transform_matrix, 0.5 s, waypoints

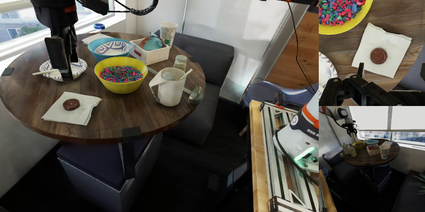R 674 266 128, 0 1 -100, -57 82 1, 88. Camera 352 534 364, 22 -71 -66, -92 -38 10
matrix: -0.819 -0.573 0.002 0.674 -0.573 0.819 0.009 0.266 -0.006 0.006 -1.000 0.128; gripper: 0.088

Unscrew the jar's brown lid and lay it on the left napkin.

matrix: -0.818 -0.575 -0.004 0.673 -0.575 0.818 0.001 0.262 0.002 0.003 -1.000 0.127; gripper: 0.089
